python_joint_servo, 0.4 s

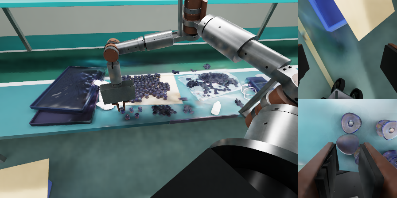R joints 8 69 -16 -68 103 79 78, 614 -221 64, 0 0 -100, -34 -94 0, 19. L joints -113 -107 73 -119 24 121 -25, 563 459 -35, 24 2 -97, 64 -76 15, 72. Torso joints 348. Base. Head -35 43. Camera 138 -45 582, 59 -43 -68, -58 -81 0
right.servo_j([0.146, 1.212, -0.285, -1.194, 1.800, 1.384, 1.357])
right.gripper.move(0.019)
left.servo_j([-1.975, -1.863, 1.272, -2.085, 0.424, 2.111, -0.435])
left.gripper.move(0.072)
torso.move(0.348)
base.move(0.000, 0.000, 0.000)
head.move(-0.619, 0.750)

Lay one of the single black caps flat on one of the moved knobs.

right.servo_j([0.124, 1.209, -0.286, -1.155, 1.797, 1.375, 1.319])
right.gripper.move(0.013)
base.move(0.000, 0.000, -0.001)
head.move(-0.616, 0.750)
